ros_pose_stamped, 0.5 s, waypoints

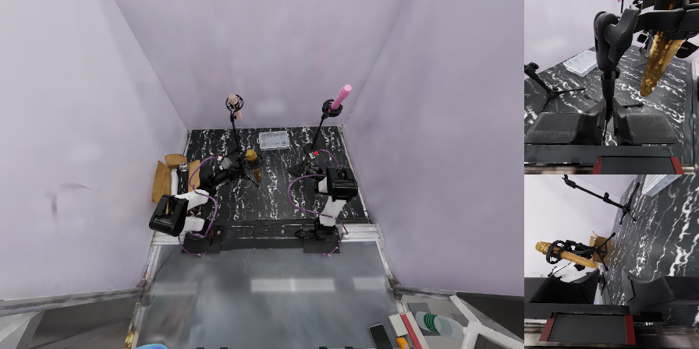R 328 -158 122, 51 86 -5, 28 -22 -93, 48. L 307 113 163, 59 -81 -4, -81 -59 3, 13. Camera -197 -22 977, 50 2 -87, 1 -100 -2
right_pose: {position: {x: 0.3282, y: -0.1581, z: 0.1217}, orientation: {x: -0.721, y: 0.062, z: -0.299, w: 0.622}}
right_gripper: {position: 0.0483}
left_pose: {position: {x: 0.3070, y: 0.1127, z: 0.1633}, orientation: {x: 0.648, y: -0.317, z: 0.614, w: 0.322}}
left_gripper: {position: 0.0135}

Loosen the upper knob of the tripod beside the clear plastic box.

right_pose: {position: {x: 0.2587, y: -0.0612, z: 0.1523}, orientation: {x: -0.692, y: 0.162, z: -0.115, w: 0.694}}
right_gripper: {position: 0.0479}
left_pose: {position: {x: 0.2668, y: 0.0581, z: 0.1516}, orientation: {x: 0.481, y: -0.519, z: 0.492, w: 0.508}}
left_gripper: {position: 0.0000}
